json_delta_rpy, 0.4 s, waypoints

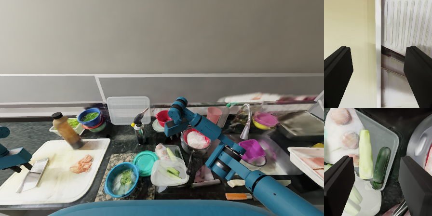R 540 -92 191, 16 2 -99, 42 -91 5, 38. L 398 833 58, 0 0 -100, 34 -94 0, 44. Base. Camera 57 3 763, 81 -2 -58, -1 -100 1

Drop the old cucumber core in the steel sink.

{"right": {"position": {"x": 0.1, "y": -0.4, "z": 0.2}, "rotation": {"roll": 0.0, "pitch": 0.0, "yaw": -0.1}}, "left": {"position": {"x": 1.4, "y": 1.7, "z": 17.7}, "rotation": {"roll": 0.2, "pitch": -0.2, "yaw": 0.1}}}
